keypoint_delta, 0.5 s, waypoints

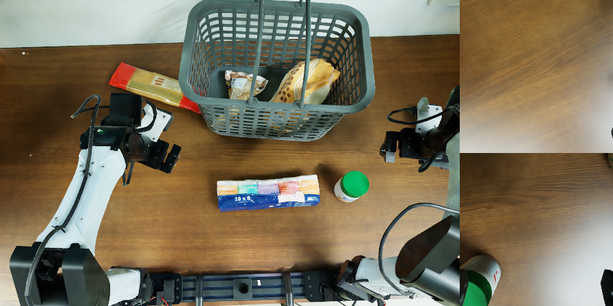R 416 740 279, 4 97 23, 99 -1 -13, 105. L -196 760 298, 14 94 30, 93 -2 -36, 116. Camera 894, -1 93 36, 100 1 0

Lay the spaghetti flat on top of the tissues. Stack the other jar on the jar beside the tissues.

R574493538493496505502501500 L485500578462493604443499434
